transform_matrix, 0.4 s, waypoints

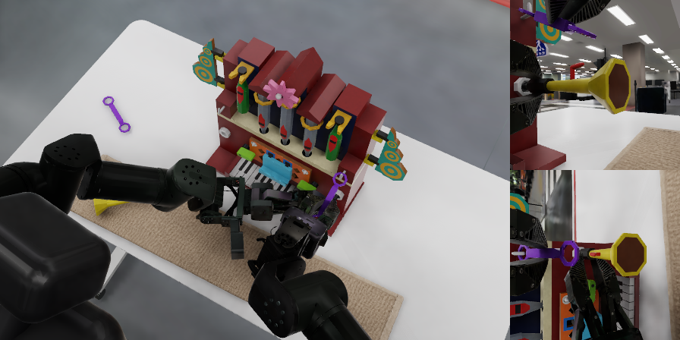R 508 -195 181, 82 -2 -56, 3 100 1, 12. L 544 -188 101, 47 -88 0, 1 0 -100, 18. Camera 5 -327 1204, 42 25 -87, 51 -86 0
right matrix: -0.564 0.032 0.825 0.508 0.028 0.999 -0.019 -0.195 -0.825 0.012 -0.565 0.181; gripper: 0.012
left matrix: -0.880 0.008 0.475 0.544 -0.475 0.003 -0.880 -0.188 -0.008 -1.000 0.001 0.101; gripper: 0.018

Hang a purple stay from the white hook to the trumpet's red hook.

right matrix: -0.500 0.014 0.866 0.509 0.041 0.999 0.007 -0.196 -0.865 0.039 -0.500 0.178; gripper: 0.000
left matrix: -0.879 -0.064 0.472 0.545 -0.474 0.021 -0.880 -0.188 0.046 -0.998 -0.049 0.102; gripper: 0.005
